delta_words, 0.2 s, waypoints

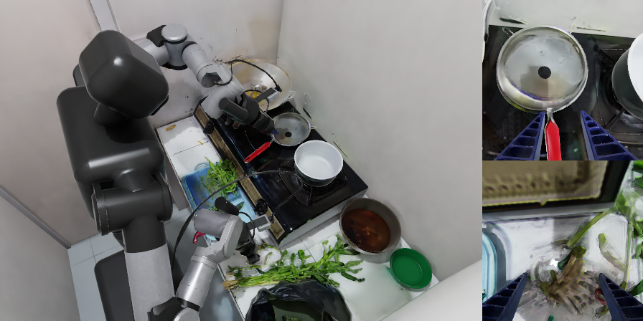R 40 1063 405, 40 90 19, 41 0 -91, 83. L 114 852 751, 63 74 25, 51 -14 -85, 42. Camera 1081, 0 81 58, 100 0 0

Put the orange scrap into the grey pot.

R left 1 down 4 near 1 tipaway 0 close 14 L left 4 up 49 away 12 tipaway 8 cw 6 tipright 21 open 1
